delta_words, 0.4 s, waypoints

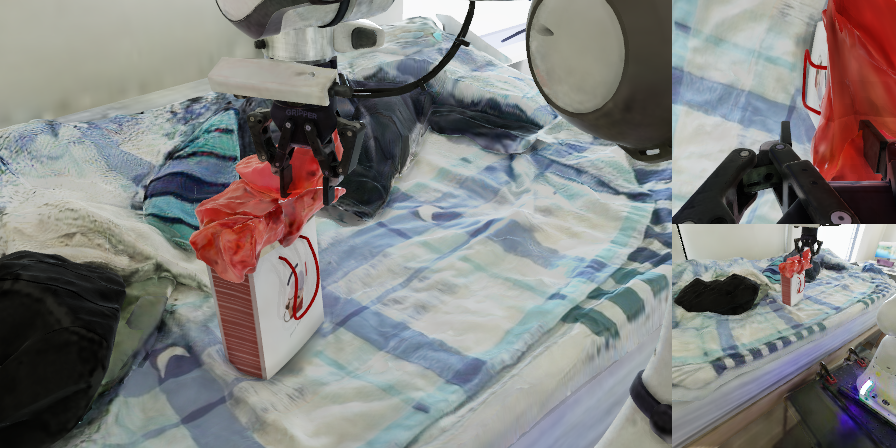R -34 432 892, 1 100 -2, -91 2 41, 51. Camera 652, 0 47 88, 100 0 0

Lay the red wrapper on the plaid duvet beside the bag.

R right 1 down 19 tipaway 1 ccw 1 tipleft 1 close 1
